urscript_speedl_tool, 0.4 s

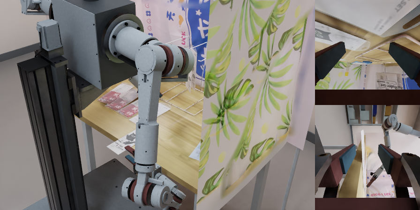R -124 1090 1284, -66 0 75, 0 -100 0, 43. L 10 1088 1695, 71 66 -25, 26 9 96, 78. Camera 1104, 0 55 84, 100 0 0

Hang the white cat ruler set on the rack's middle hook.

speedl(in_tool([0.002, -0.015, 0.065, 0.00, 0.00, 0.00]), a=5) # right
rq_move(112) # right
speedl(in_tool([0.000, 0.000, 0.000, 0.00, 0.00, 0.00]), a=5) # left
rq_move(0) # left
